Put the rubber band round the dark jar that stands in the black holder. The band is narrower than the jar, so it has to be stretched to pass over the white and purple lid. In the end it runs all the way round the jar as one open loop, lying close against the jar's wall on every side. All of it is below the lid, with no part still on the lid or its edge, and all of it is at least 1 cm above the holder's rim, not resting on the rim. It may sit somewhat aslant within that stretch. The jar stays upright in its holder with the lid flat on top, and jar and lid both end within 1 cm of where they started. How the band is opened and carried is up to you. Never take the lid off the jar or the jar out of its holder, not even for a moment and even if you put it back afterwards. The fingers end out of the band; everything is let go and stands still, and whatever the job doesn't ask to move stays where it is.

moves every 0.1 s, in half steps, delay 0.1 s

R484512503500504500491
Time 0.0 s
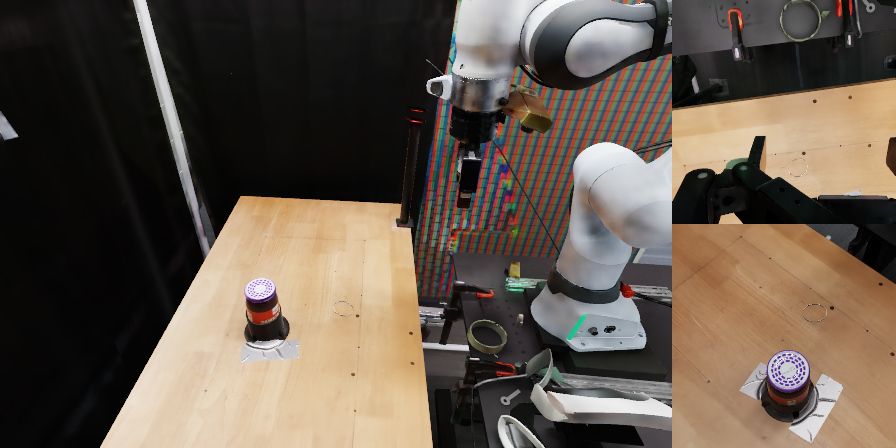C535 R560592403505600500475501403088e675519391

R469524504500508500491
R446542508501514501476
R431556510501518501484
R427562512500518500486
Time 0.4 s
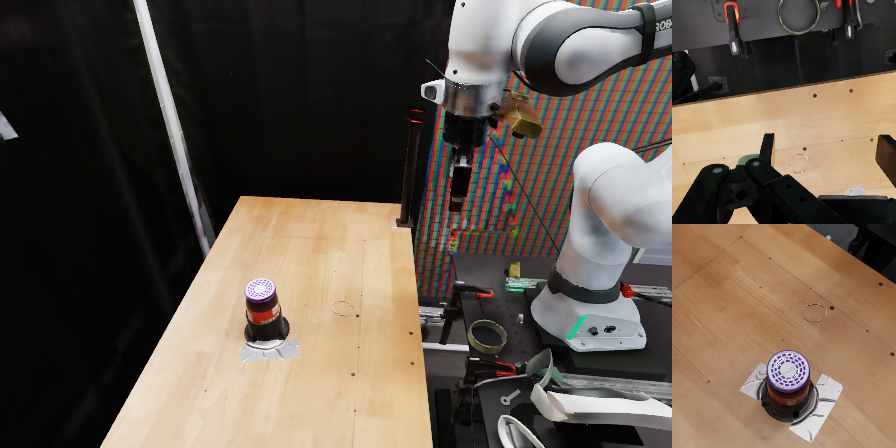C535 R556595403504600500472501404071e672517392

R426566510500520500479
R423568510497520500483
R422568509497520500486
R440548505497516500500
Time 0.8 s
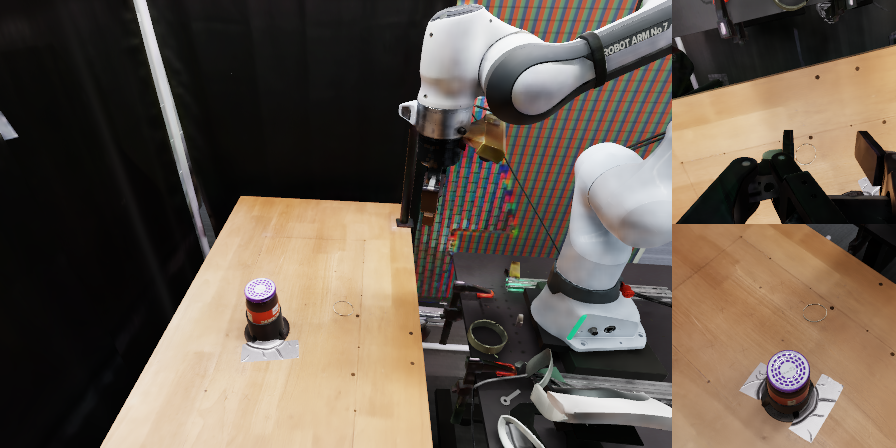C535 R546605405503600501465502406047e660511392

R439548504499516499486
R433550504499518501486
R425558506499520501489
R439546504499516501500
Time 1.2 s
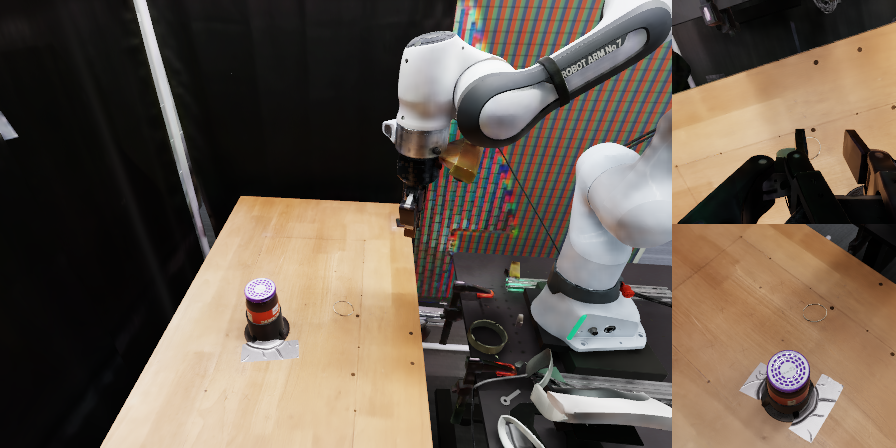C535 R538614406503600501458502409032e649507393

R437552505497516500491
R433556506499516501490
R427564506499516501492
R440552505500514500500
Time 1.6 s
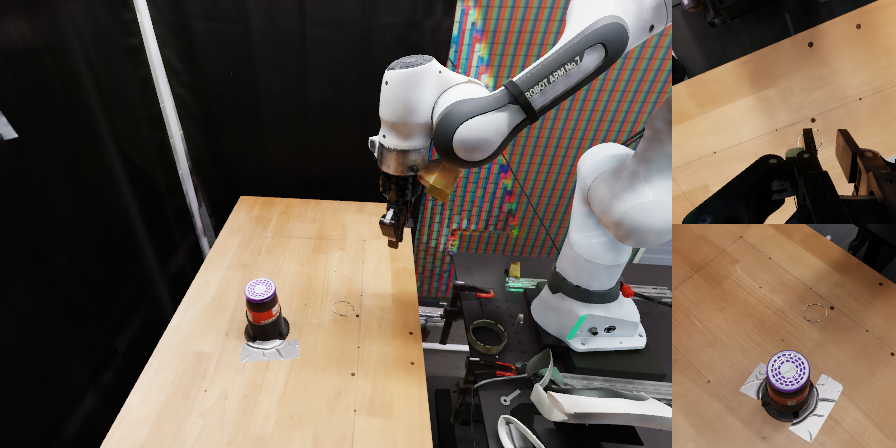C535 R531623407502600500452501412022e637505395

R440558505499514499500
R437562508500514500500
R431572510501514501500
R443558511501512501500
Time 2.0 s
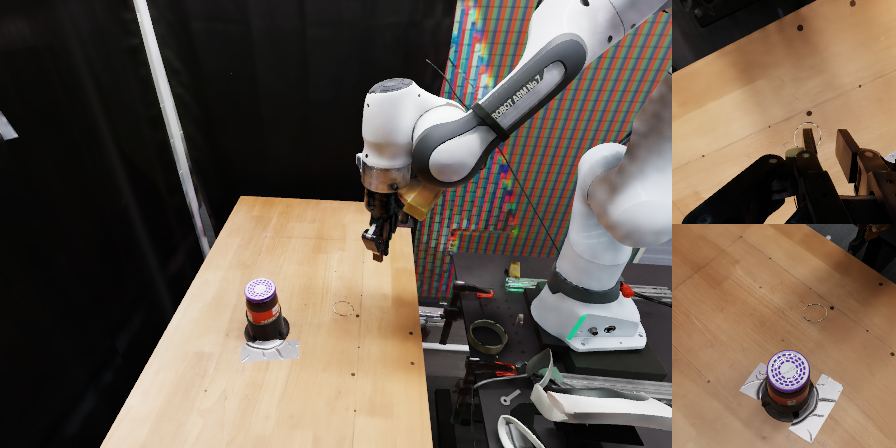C535 R524632408501600499447500415022e625505397

R444564510500512500500
R443568511500512500500
R438576512501514501500
R448560511503510500500
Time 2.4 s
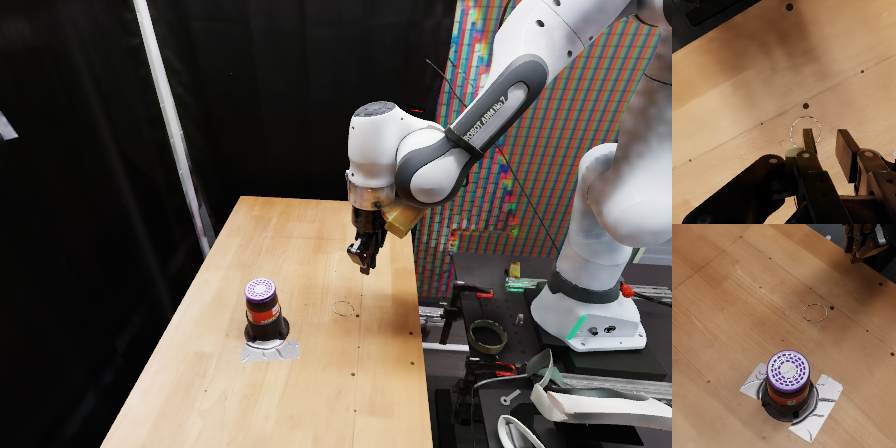C535 R518642409501600499443500418022e613507400

R449566509501510499500
R447570510501510501500
R444576510501512501500
R453566510501510501500
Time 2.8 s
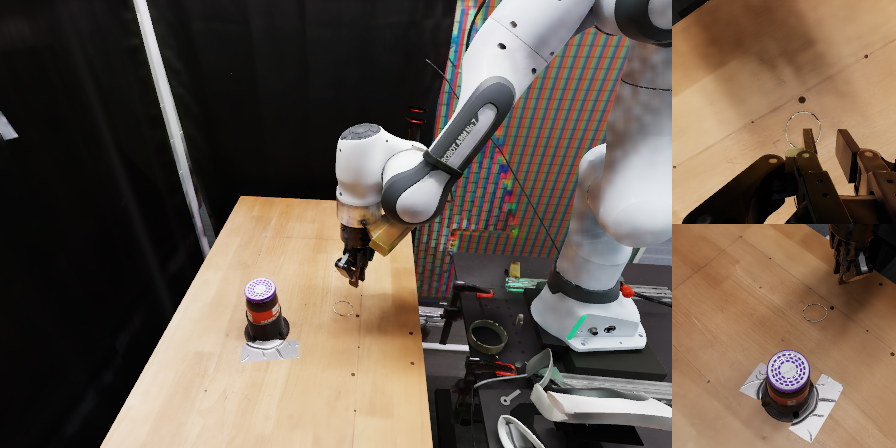C535 R513652409501600499439500421022e601510404

R458562511500508500500
R461552511501508501500
R465546512501506501500
R467538511501506501500
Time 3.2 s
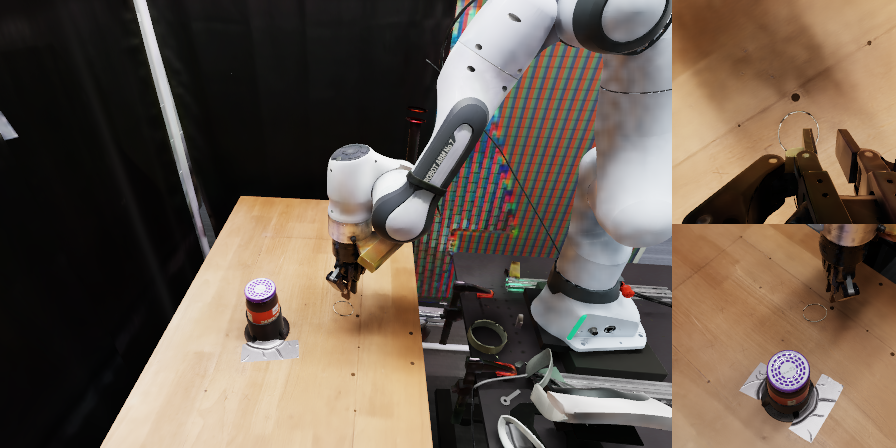C535 R509661410501600499436500423022e592515406

R471532510
R473526508
R475522509
R477520507503504503500
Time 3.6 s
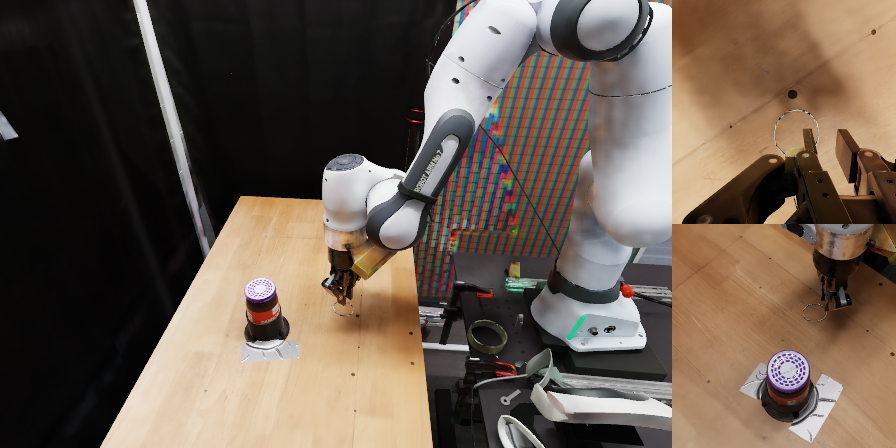C535 R507666410501600498435499424022e587518408

R478518506
R478518506
R483512505
R483508505
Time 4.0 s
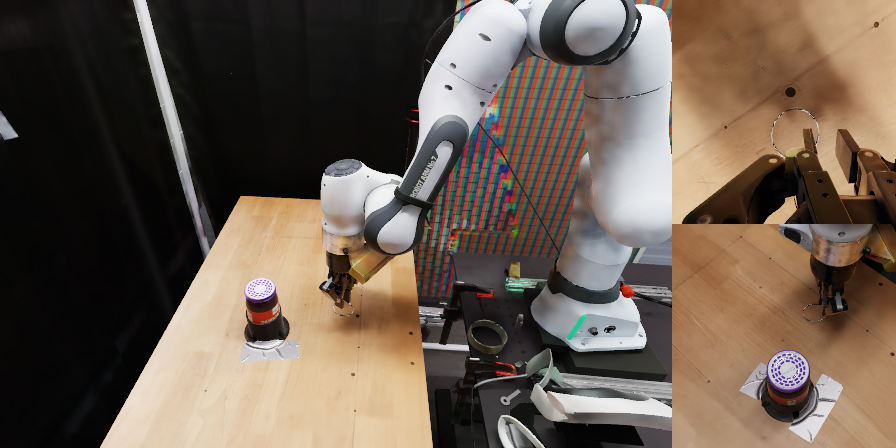C535 R506669411500600498435499424022e585519409

R484502503
R486500505
R487498504
R487498504
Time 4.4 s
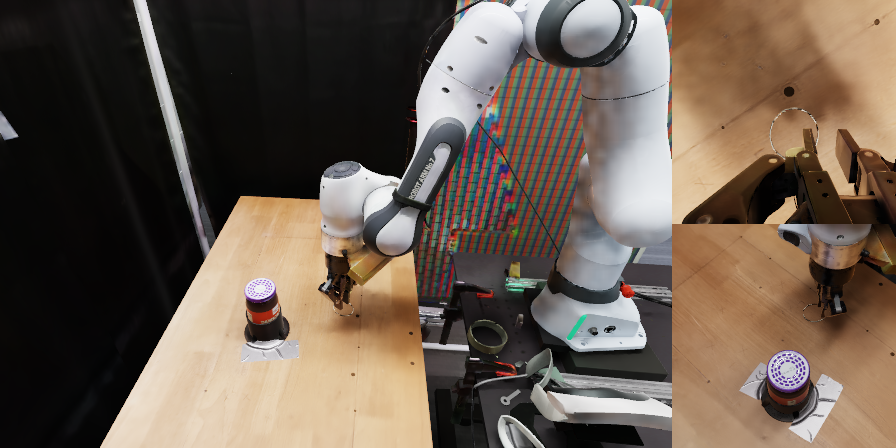C535 R505670411500600498435499424022e584520409

R489500502
R493500501
R496502501
hold
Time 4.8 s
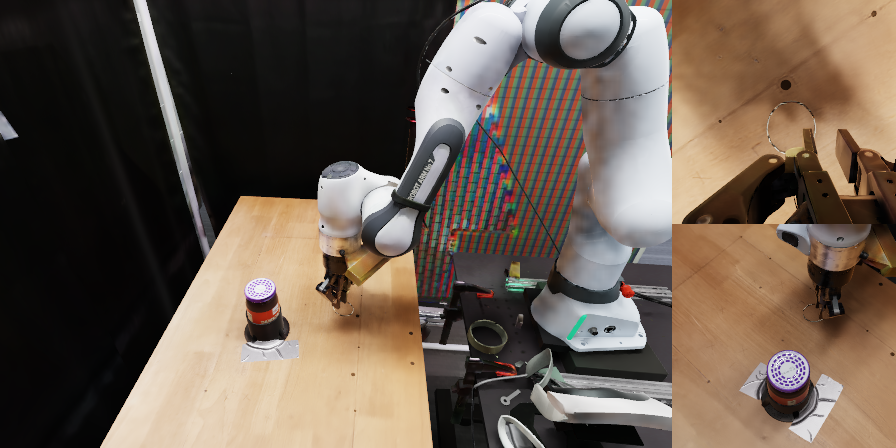C535 R504669411500600500434499425022e583520409

hold
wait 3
R500504500
R500510500
R500512500
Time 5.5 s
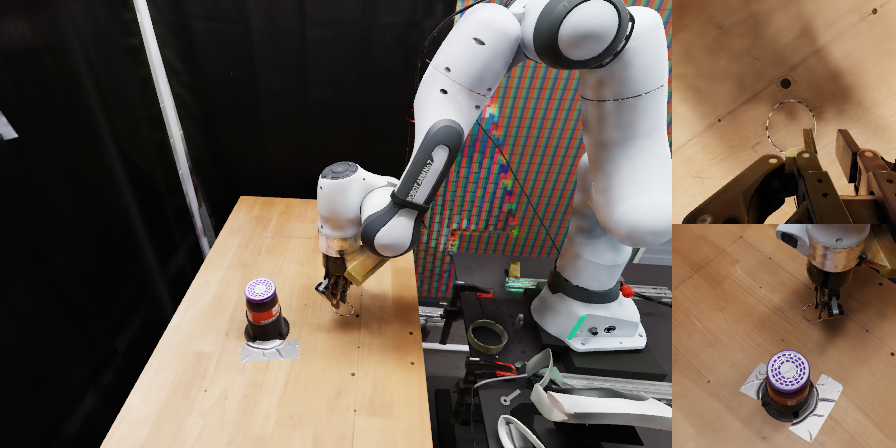C535 R503670411500600500434500425022e583520409

R500516500
R499518501
R499514501
R499516501
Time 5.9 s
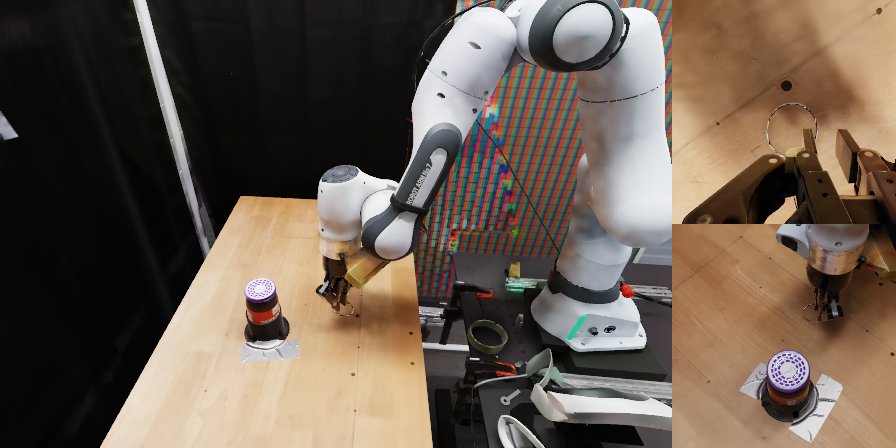C535 R503672411500600500434500425022e582521409

R497516500
R497514500
R497516500
R497518500
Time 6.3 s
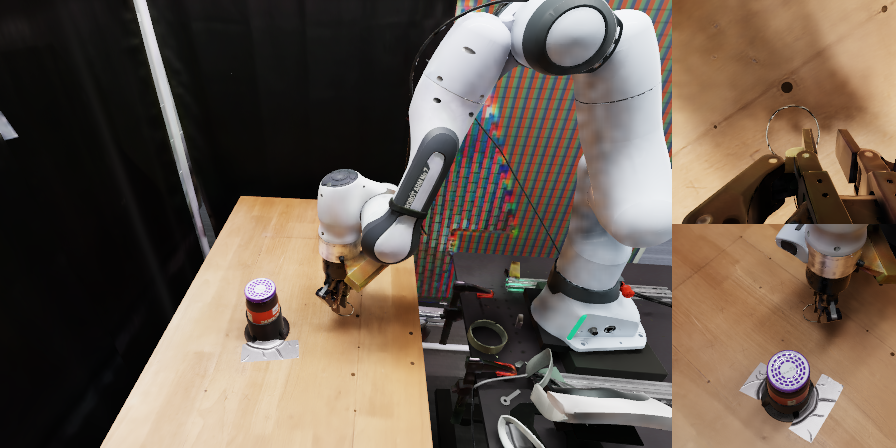C535 R503674411500600500434500425022e580523409

R497514500
R497516500
R496516501
R497514503
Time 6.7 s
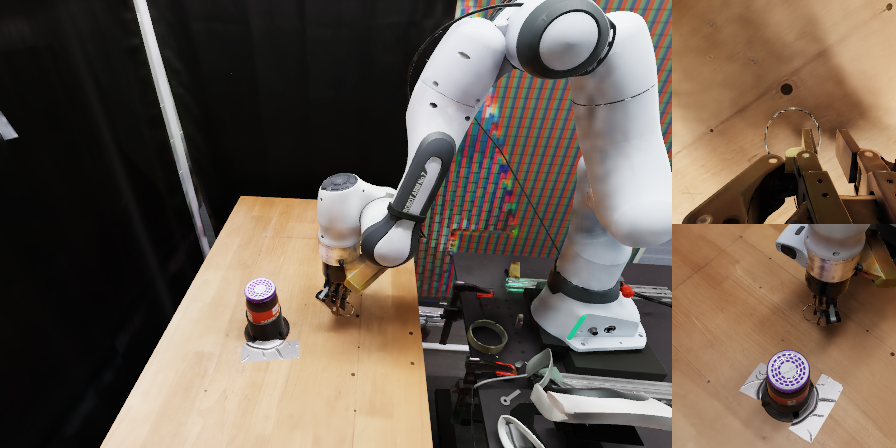C535 R503676411500600500434500425022e579524409

R499514501
R499512501
R499512499
R499512499
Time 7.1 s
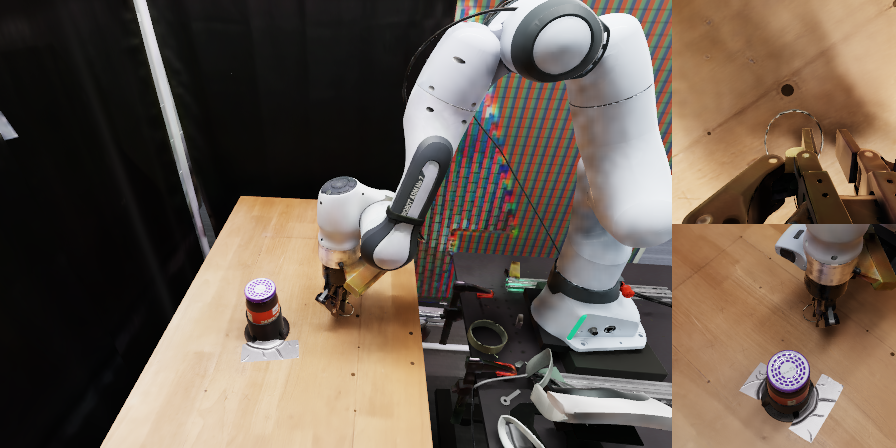C535 R503678412500600500434500425022e577525410

R499512499
R497512500
R499512501
R499514501
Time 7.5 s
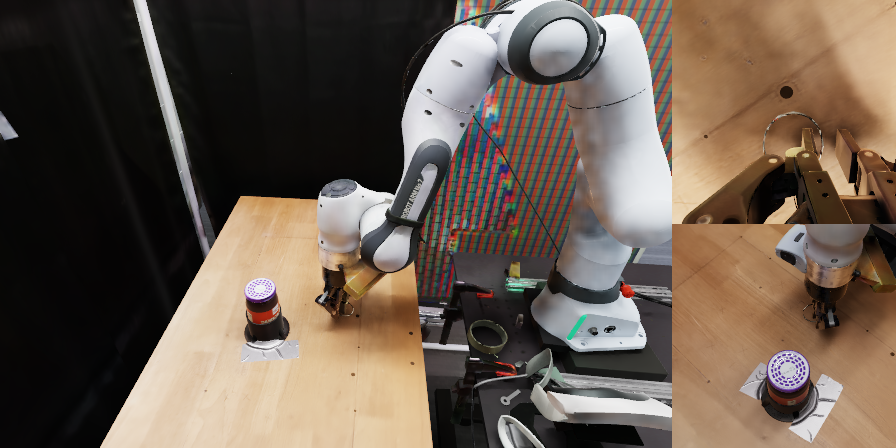C535 R503679411500600500434500425022e576526410

R500500500
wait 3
R500504500
R501508499
R501508499499502499478
R501508499499502499478
R501508499499502499481
R503508497499502499491
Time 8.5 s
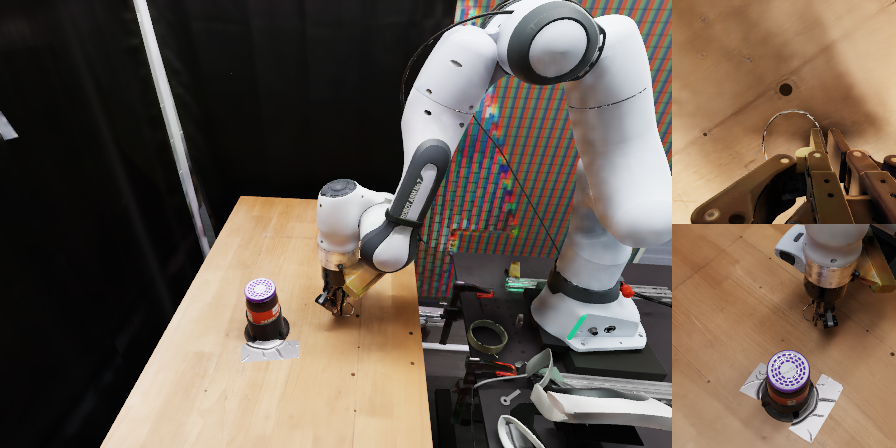C535 R503679412499600500434499425006e576526410

R503508497
R503508497
R503508497
R503508497
R503508497
R503508497
R501494499
R500478500496504496499
R493448504492508491499
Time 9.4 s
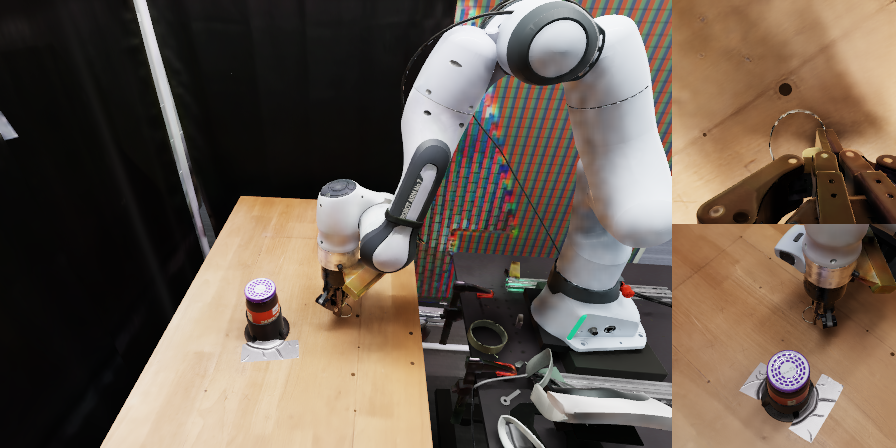C535 R502679412499600500433499425001e576526410

R487420509489512488499
R471408518481518482499
R462408526476522479499
R452424533469526477499
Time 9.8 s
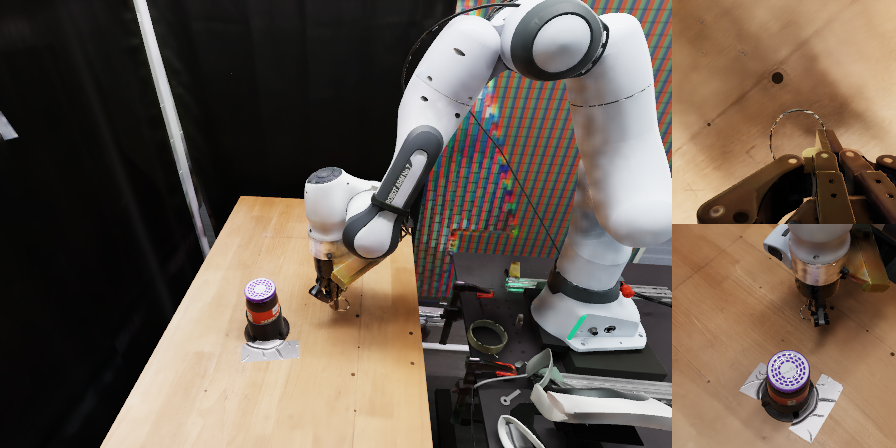C535 R500673413506600495427501432001e578525411

R444442534466528477499
R436462531463528477499
R431478527462528478499
R424488523459528481499
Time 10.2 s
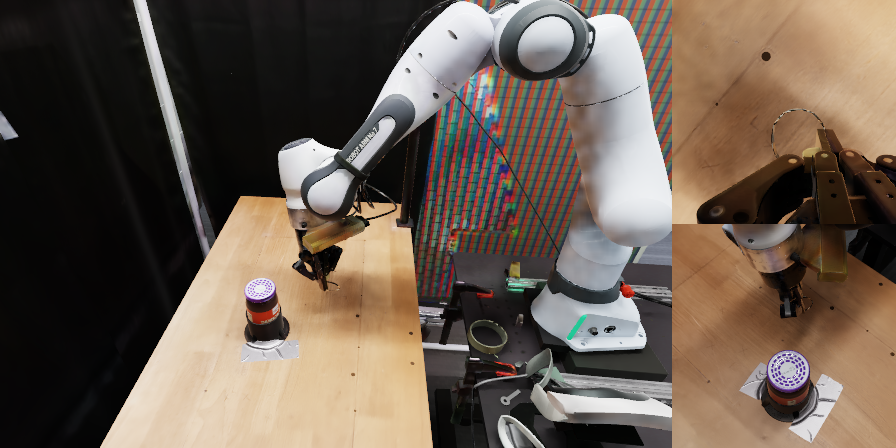C535 R493664419516597480417502445001e576528417

R417490521457530482499
R410492516456532483499
R406490512457532485499
R398494503455534486499
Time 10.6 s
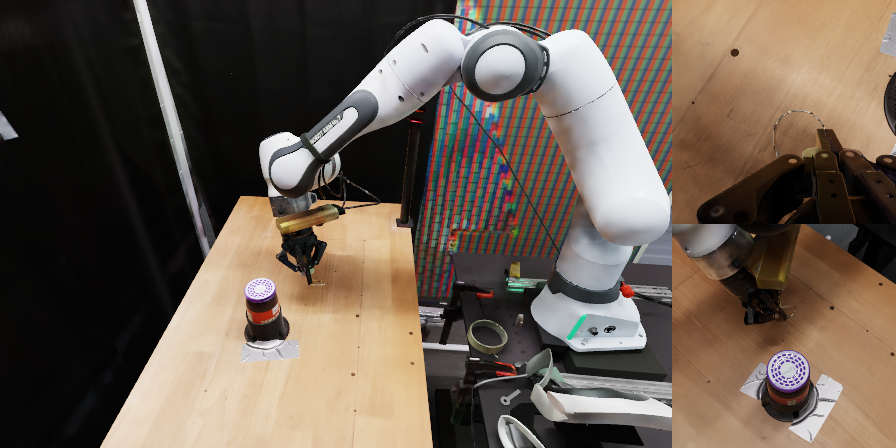C535 R484664423520589460409502458001e568539424

R394498496455534489499
R392504487457534491499
R397506485459530494499
R406504485465526497499
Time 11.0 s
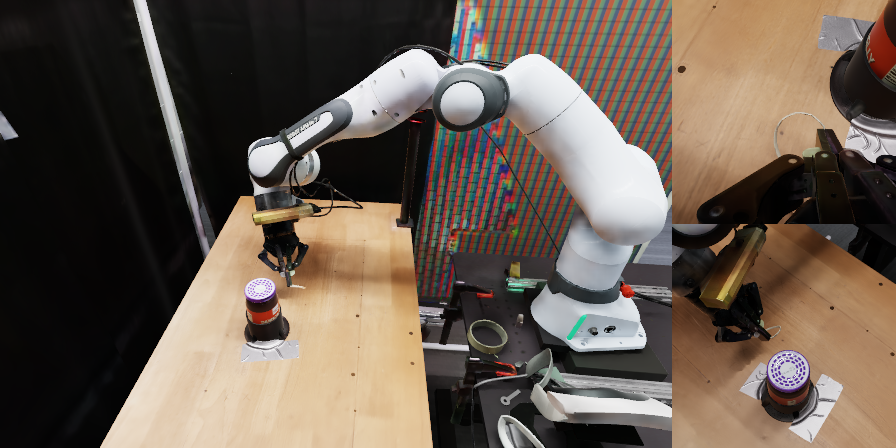C535 R472666422517579441404502474001e561555431

R419498487470520497499
R431490489475518499499
R441484494479514500499
R451480496481512503499
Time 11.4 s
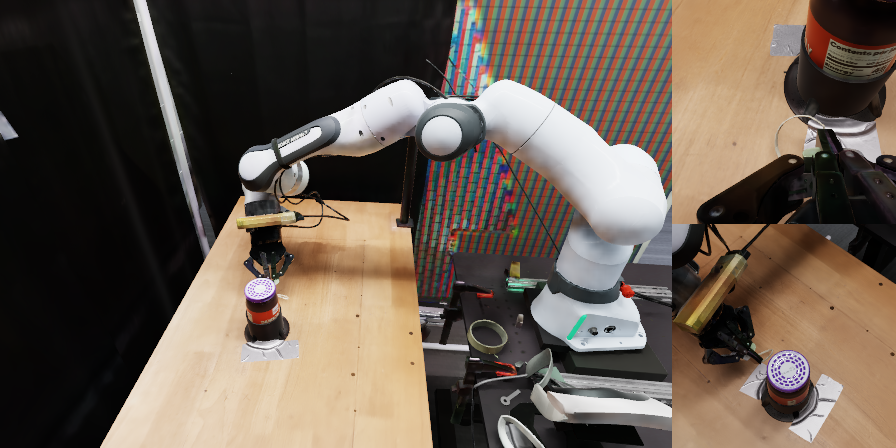C535 R463671419513571431401502483001e557571434

R458478498483510502499
R462476499486510502499
R465476500486510502499
R467476500486508502499
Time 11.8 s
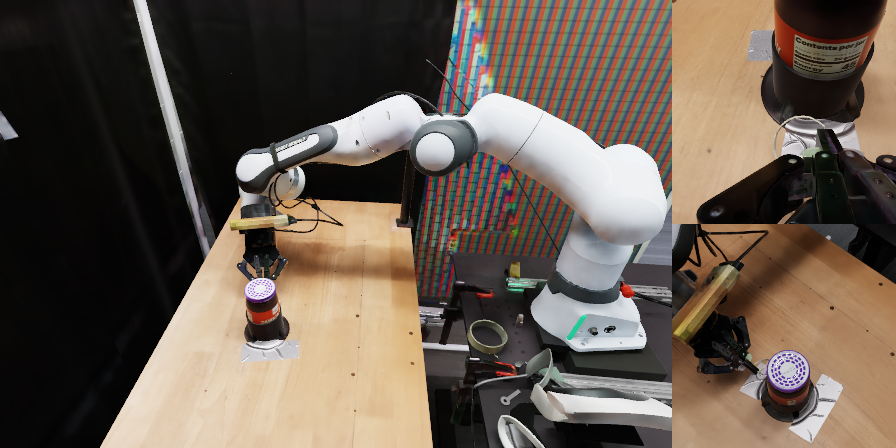C535 R458672417511567427401502487001e556579434

R470476500486508502499
R474476501489506502499
R480474505491506502499
R483472505494504503499
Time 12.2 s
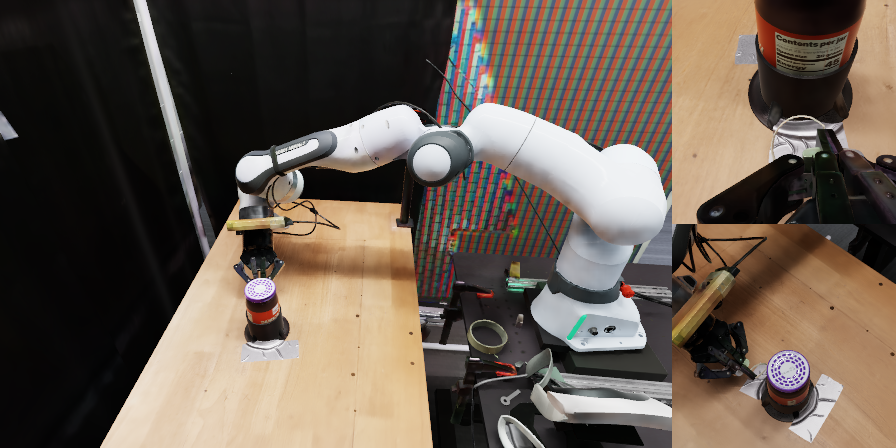C535 R456673417509565424401502490001e556585434

R486468505494502503499
R487466504494502503499
R489468502494502503499
R490474504
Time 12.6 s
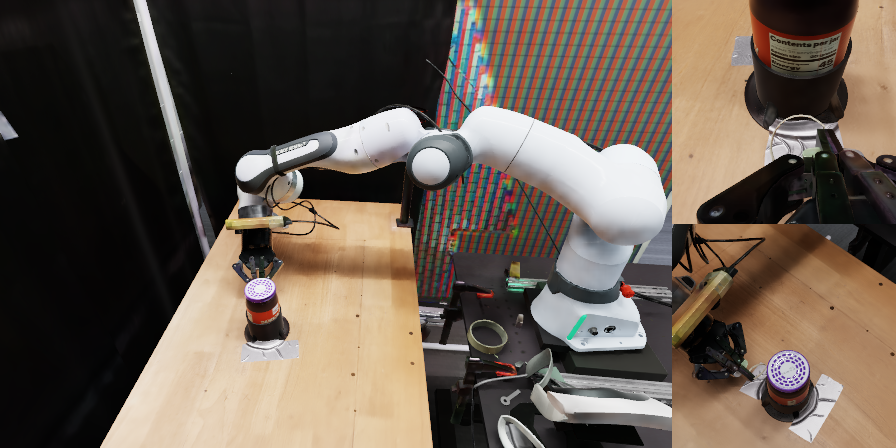C535 R455672417508564424400501490001e556586434

R494484503
R500492503
hold
hold
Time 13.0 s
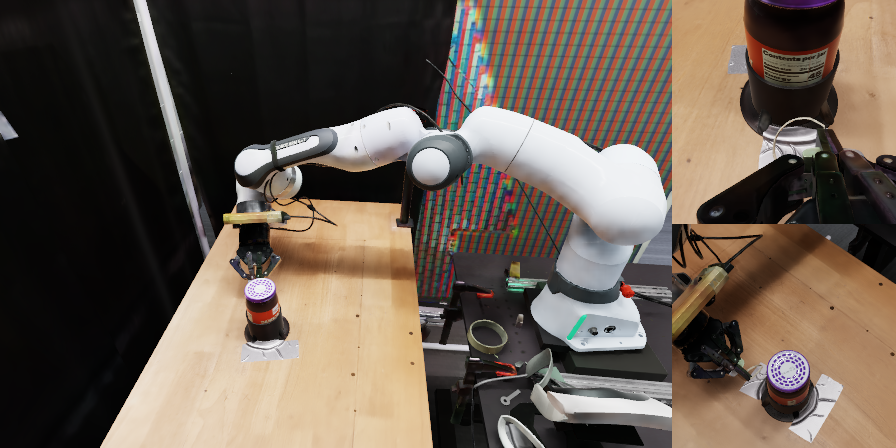C535 R453669417507563423400500491001e556587434

hold
hold
hold
hold
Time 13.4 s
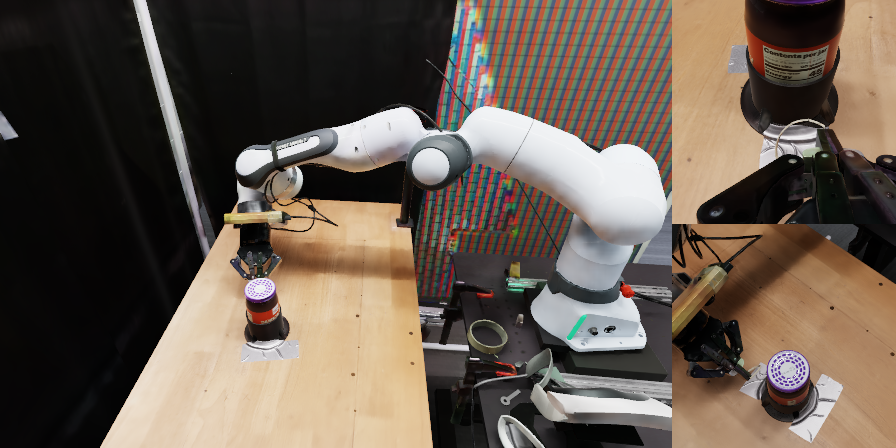C535 R454669418507562422400500491001e556587434

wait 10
R502498496
R502498490
R504498480
R503500473
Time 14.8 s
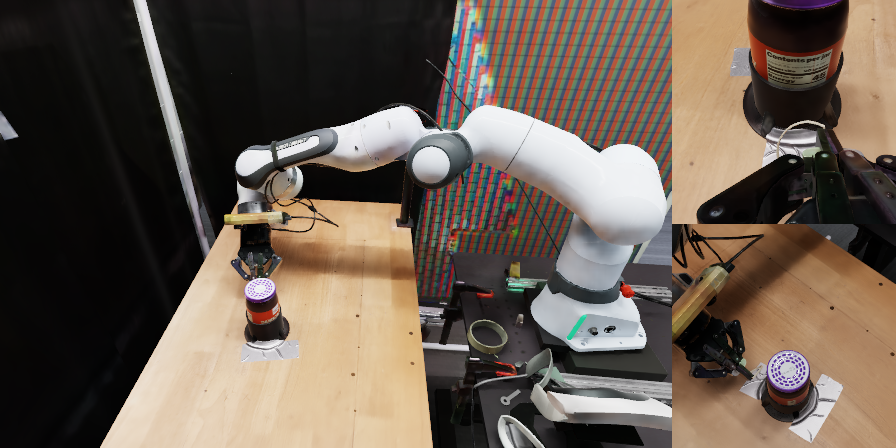C535 R454669416508562422400501491001e556586434

R504500478
R504504478
R503506479
R499508484
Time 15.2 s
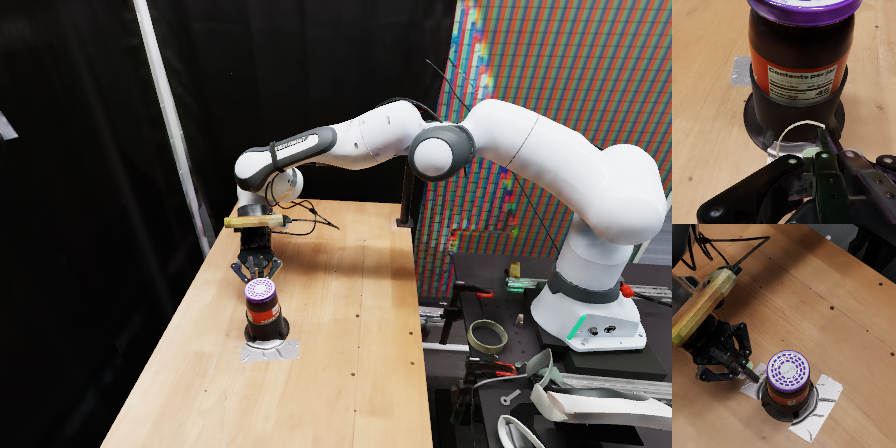C535 R455669413508562422400501491001e556582434

R498512489
R496516493
R496516493
R493518495
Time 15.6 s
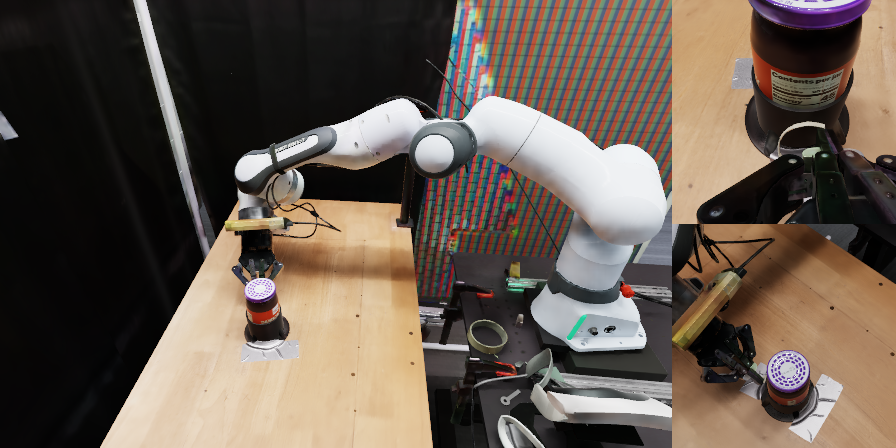C535 R456670412508562422400501491001e556580434

R492520497
R490518498
R489516499
R489516499
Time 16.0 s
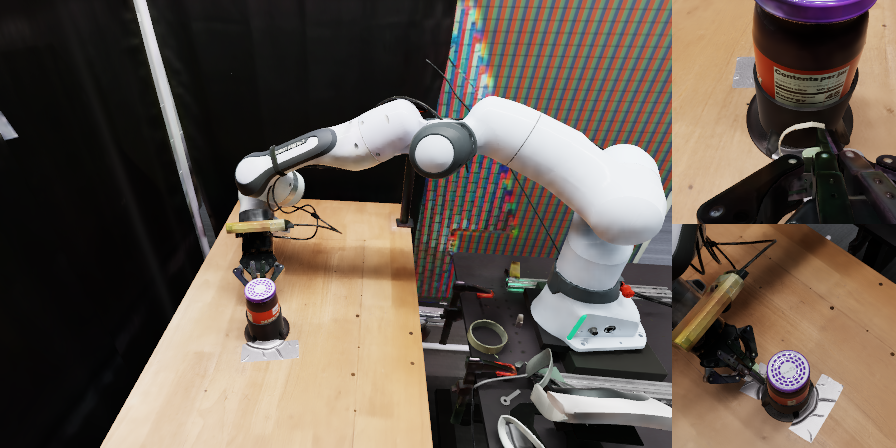C535 R456671411509562422400502490001e556580434

R489514499
R489514499
R489514499
R490514498
R492512497
R493508498
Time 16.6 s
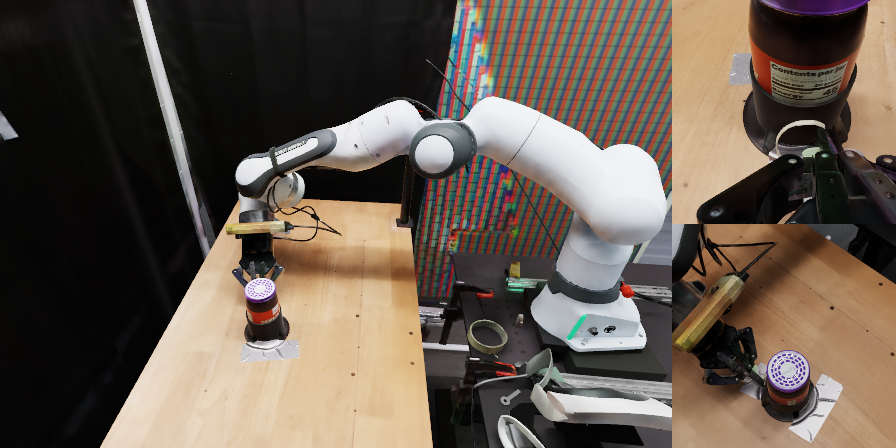C535 R456672411508562422400501491001e556581434

R494504500
R494500503
R496500504
R496498504
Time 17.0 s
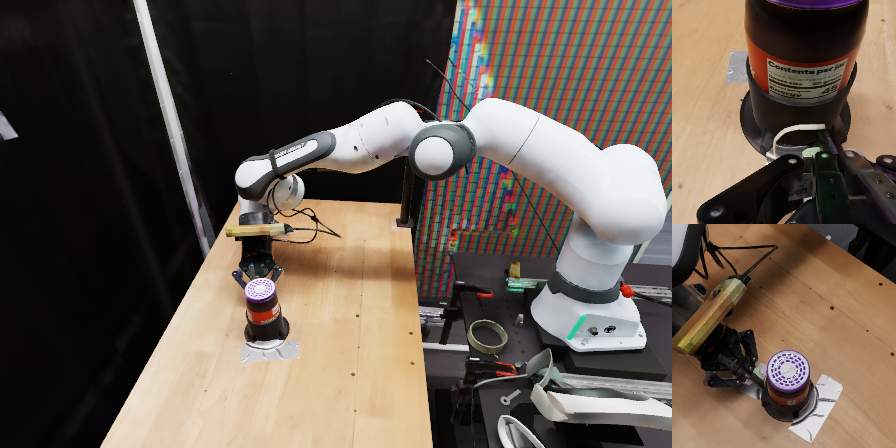C535 R455673411507562422400500491001e556581433

hold
hold
hold
R504498499
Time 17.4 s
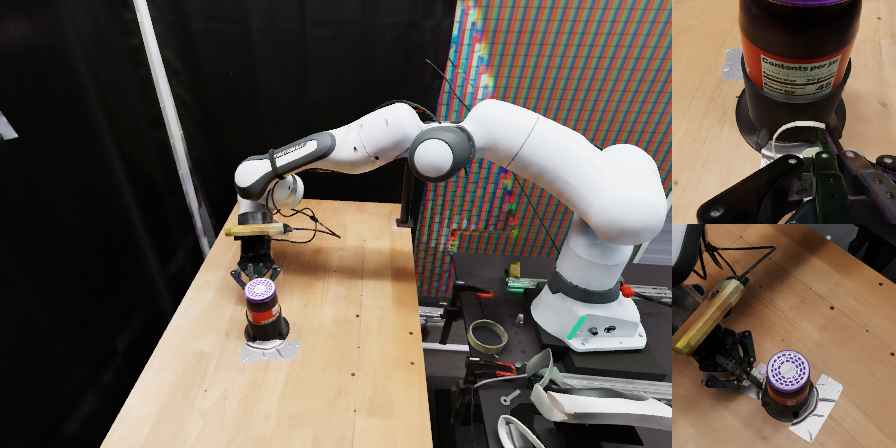C535 R454673411507563423400499491001e555582433

R504498499
R504498499
R504498499
hold
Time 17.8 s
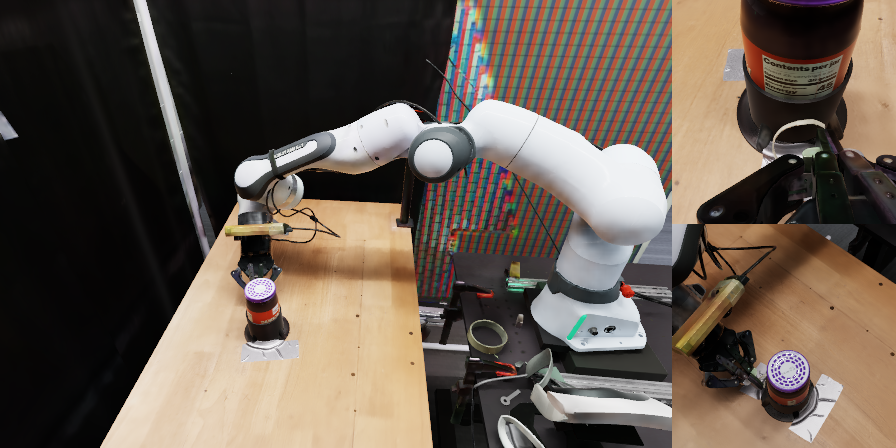C535 R455673411507563422400500491001e555582433

hold
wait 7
R500498500500500500514
R500498500500500500510
R501498504500500500509
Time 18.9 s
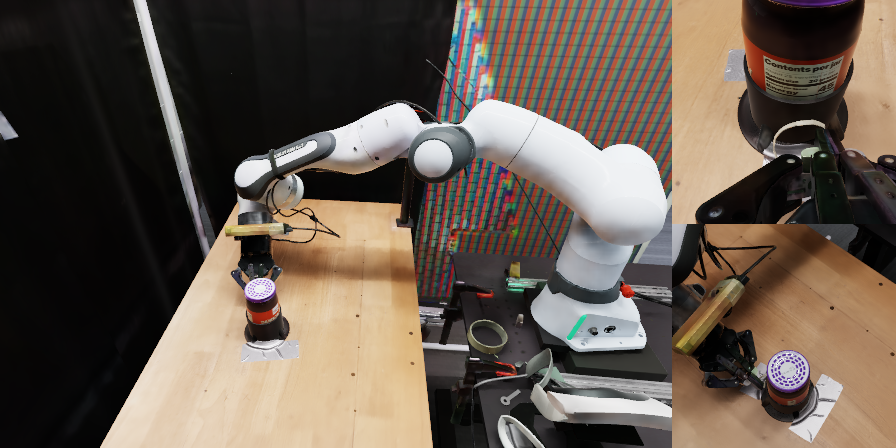C535 R455673411507563422400500491007e555582433

R501498507
R502498514
R505498520
R509498522
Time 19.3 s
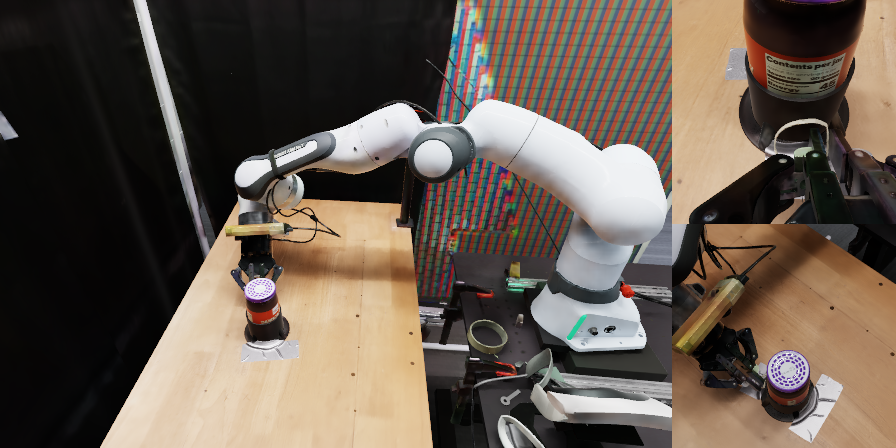C535 R455673412507563422400500491012e556582433

R512498519
R513498515
R516500509
R522500507
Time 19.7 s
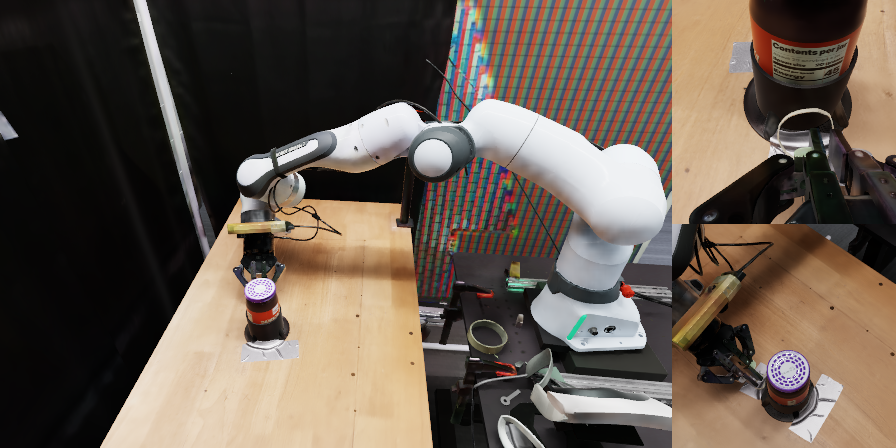C535 R456674414507563422400501492012e556582434

R522500504
R520496504
R514494504
R508494503
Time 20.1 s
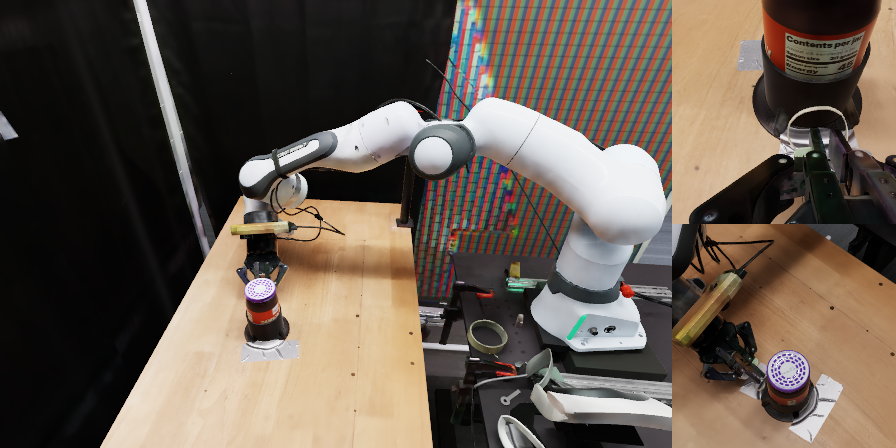C535 R458674414508562422400502491012e556581435

R505494503
R505496503
R504496502
R506498500
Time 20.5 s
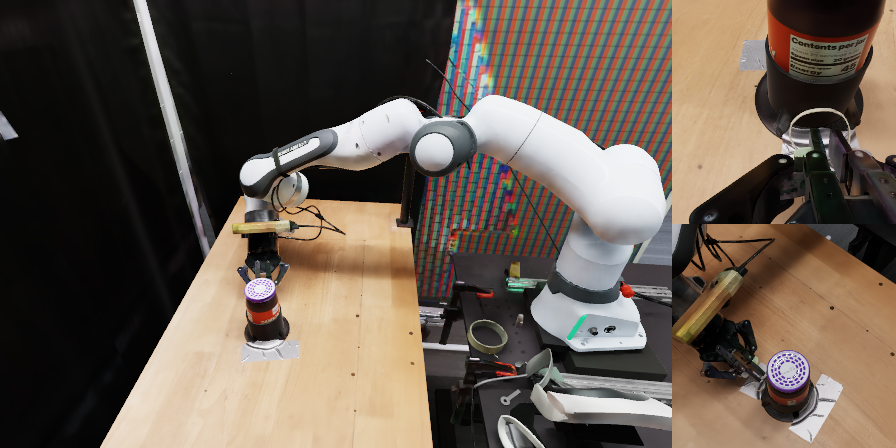C535 R459674415508562422400501491012e557580435

hold
hold
hold
hold
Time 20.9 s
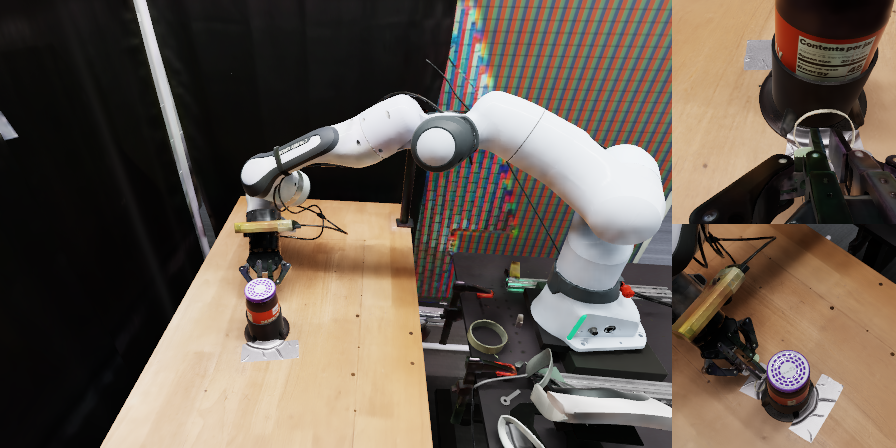C535 R459674415507563422400500491012e557577436

R496500498
R494500500
R494500500
R496500501
R496500501
R496500501
R496500501
R496500501
R497500500
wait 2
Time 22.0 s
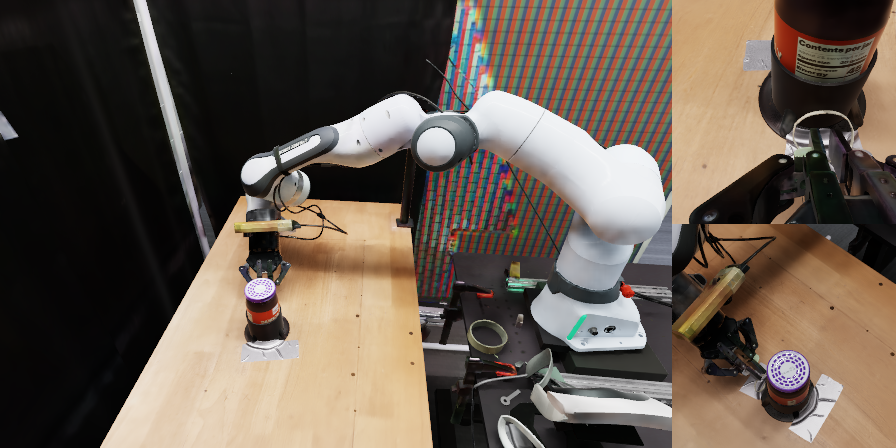C535 R459673415507563422400500491012e557578436

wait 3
R497506497
R497508494496500498500
R499512490493500498500
R501514486493500498500
R501512486492500497500
R501510486490500498508
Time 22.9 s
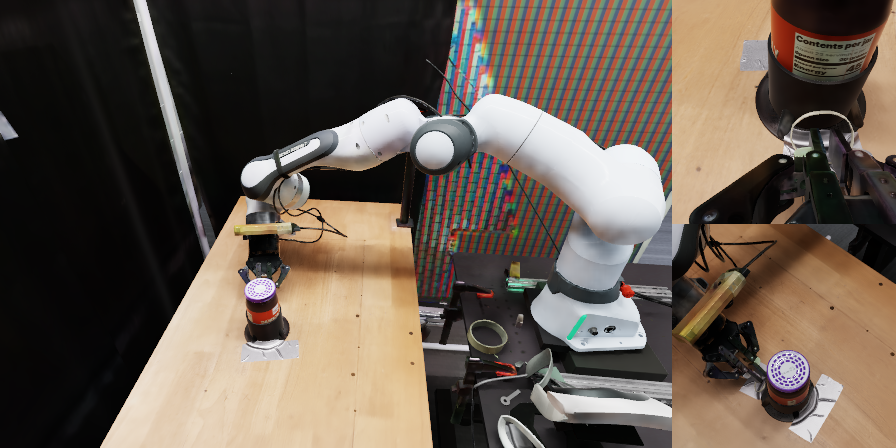C535 R459675414507561421400500491012e557580436

R501508486490500498508
R502506487492500500506
R503502492493500498500
R503500495
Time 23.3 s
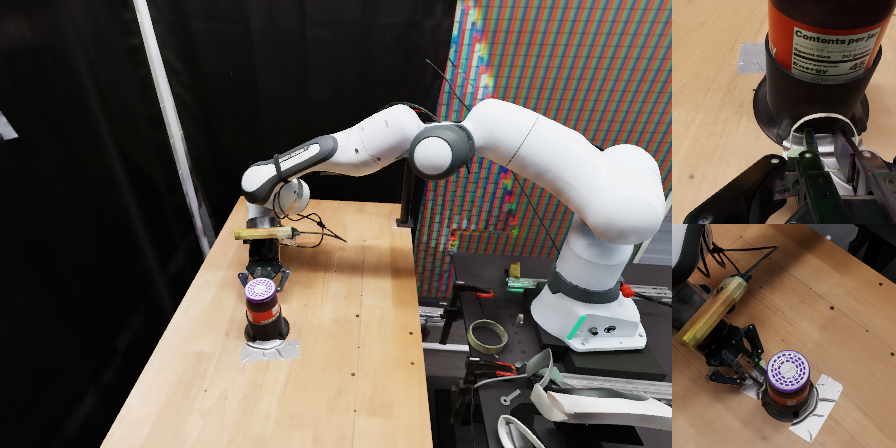C535 R459677412507559419400500491020e557583436

R503500495
R503500495
R503500495
R503500495
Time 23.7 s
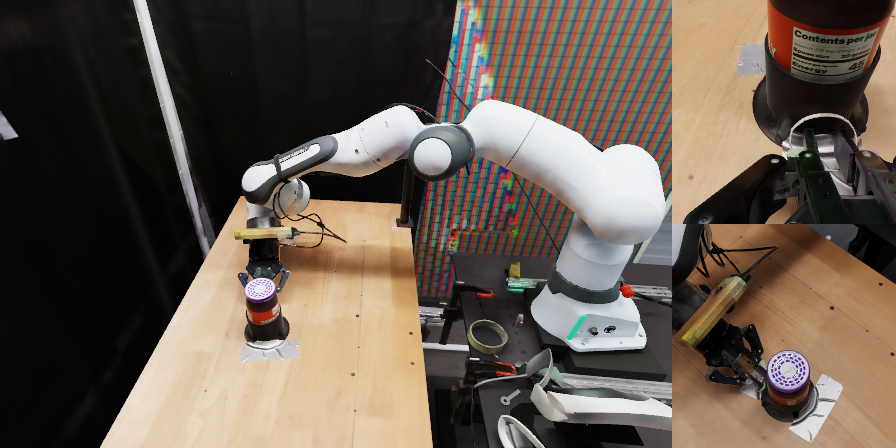C535 R459677412507558419400500491020e557583436

R503500497
hold
hold
hold
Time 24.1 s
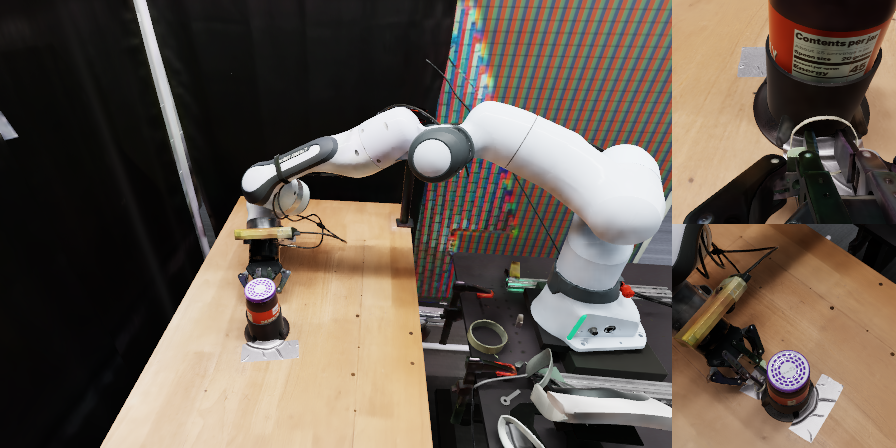C535 R459677411507557418400500491020e557584436

hold
hold
R501500499500500500512
R500500497500500500512
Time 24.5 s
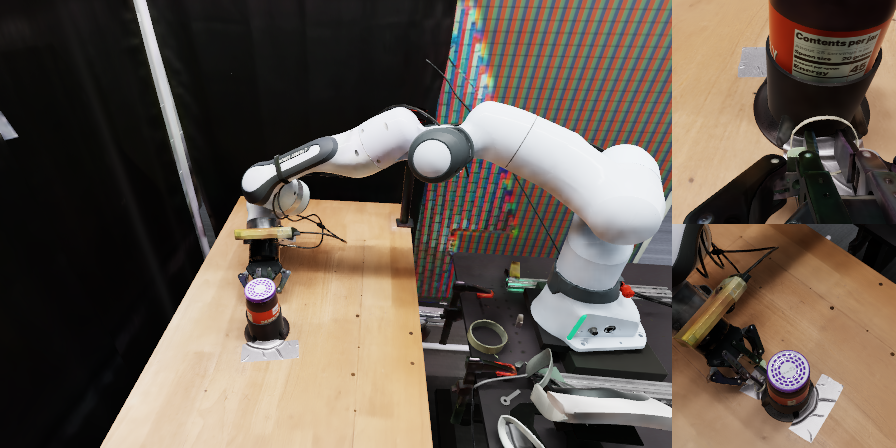C535 R459677411507557418400500491021e557584436

R500502497500500500520
R502502496501500499511
R500502497503500500510
hold
